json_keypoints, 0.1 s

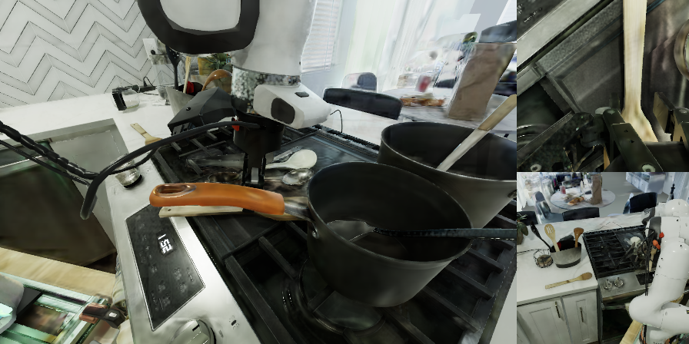R 227 -538 58, -4 16 -99, 97 24 0, 38. Camera -50 -633 311, 80 22 -55, 24 -97 -3
{"arm": {"points": [231.7, -557.1, 176.5, 198.4, -545.2, 58.2, 254.7, -531.3, 58.0]}}

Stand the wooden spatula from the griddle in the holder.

{"arm": {"points": [231.4, -554.1, 156.7, 199.5, -544.6, 37.9, 255.1, -530.8, 37.9]}}
